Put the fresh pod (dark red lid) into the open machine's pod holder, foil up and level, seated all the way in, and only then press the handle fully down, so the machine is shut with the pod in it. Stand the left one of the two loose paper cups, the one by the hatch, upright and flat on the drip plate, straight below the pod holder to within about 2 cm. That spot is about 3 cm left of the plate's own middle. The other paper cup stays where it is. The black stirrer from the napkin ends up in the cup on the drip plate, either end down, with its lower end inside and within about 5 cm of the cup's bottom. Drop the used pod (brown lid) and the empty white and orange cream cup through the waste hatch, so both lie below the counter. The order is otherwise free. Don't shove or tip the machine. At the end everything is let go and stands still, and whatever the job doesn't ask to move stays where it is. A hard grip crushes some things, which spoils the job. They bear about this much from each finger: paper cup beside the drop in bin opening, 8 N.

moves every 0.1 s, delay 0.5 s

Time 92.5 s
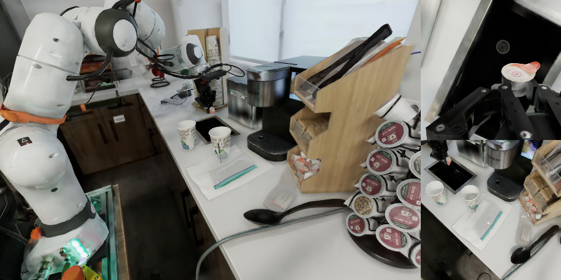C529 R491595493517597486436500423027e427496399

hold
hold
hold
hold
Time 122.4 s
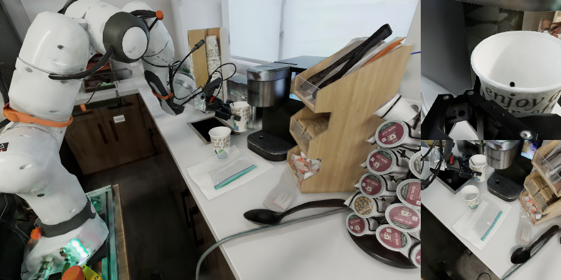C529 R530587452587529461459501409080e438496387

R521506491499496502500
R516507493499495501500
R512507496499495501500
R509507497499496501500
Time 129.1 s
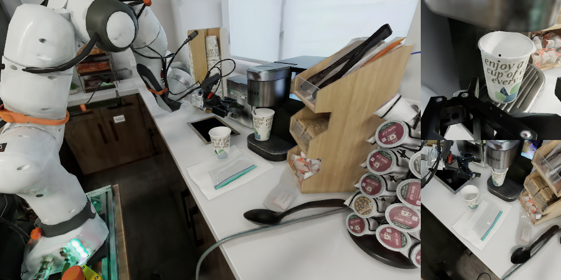C529 R526582448587531461459499409088e433490384

R501503500
R501503500
R501503500
R501502500
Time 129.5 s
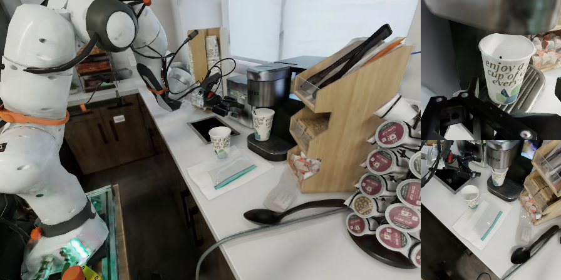C529 R527581448587531461459500409088e433490384

hold
hold
hold
hold
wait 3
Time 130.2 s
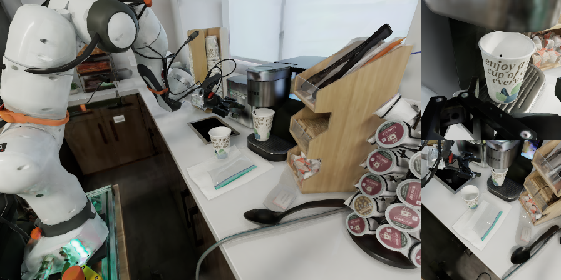C529 R527582448587531461459499409088e433490384

hold
hold
hold
hold
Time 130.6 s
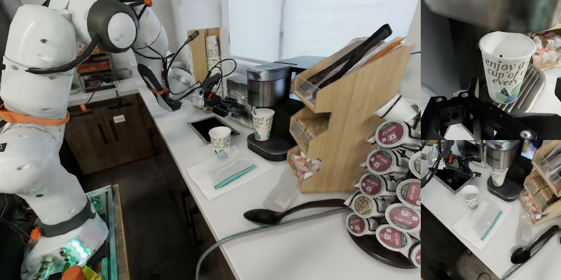C529 R527582448587531461459499409088e434490384

done
